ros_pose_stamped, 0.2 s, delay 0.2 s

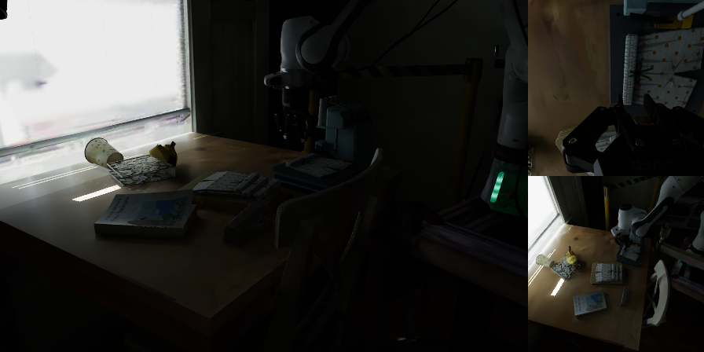R 495 262 109, 0 0 -100, -98 -19 0, 38. Camera -438 1104 449, 75 -58 -33, -62 -79 0
pose: {position: {x: 0.4955, y: 0.2621, z: 0.1092}, orientation: {x: 0.773, y: -0.635, z: 0.000, w: 0.002}}
gripper: {position: 0.0382}

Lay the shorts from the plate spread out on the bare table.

pose: {position: {x: 0.4955, y: 0.2617, z: 0.1077}, orientation: {x: 0.772, y: -0.635, z: 0.001, w: 0.002}}
